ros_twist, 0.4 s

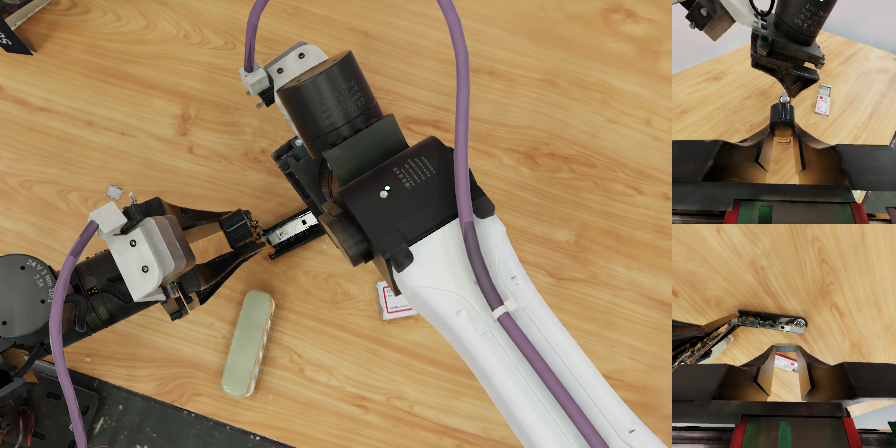R 292 27 98, 26 28 -92, 82 -58 5, 32. L 224 108 121, 71 -69 -15, -69 -72 0, 28. Camera 155 -3 759, 16 6 -99, 32 -95 0

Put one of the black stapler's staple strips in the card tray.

right_twist: {linear: {x: -0.015, y: -0.084, z: -0.013}, angular: {x: -0.01, y: -0.04, z: 0.68}}
right_gripper: {position: 0.021}
left_twist: {linear: {x: 0.000, y: 0.000, z: 0.000}, angular: {x: 0.00, y: 0.00, z: 0.00}}
left_gripper: {position: 0.016}
